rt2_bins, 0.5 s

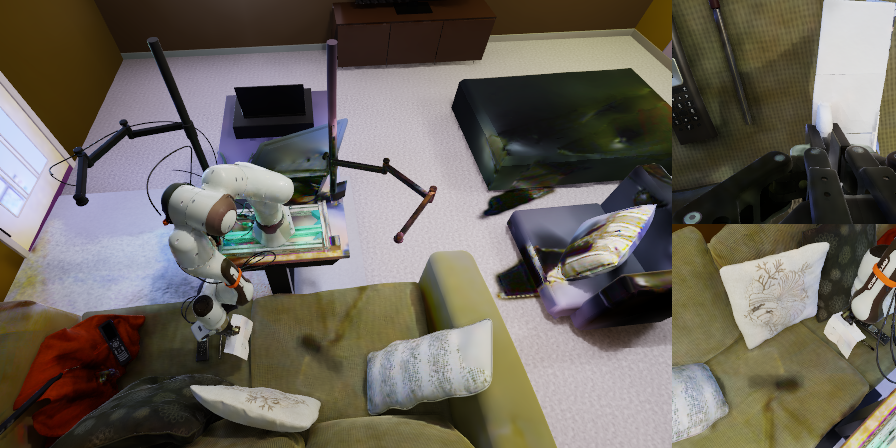R 375 -206 187, -6 0 -100, 22 97 -2, 9. Camera 905 190 1648, -58 5 -81, 9 100 0

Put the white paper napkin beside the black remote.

0 108 86 129 129 130 140 255
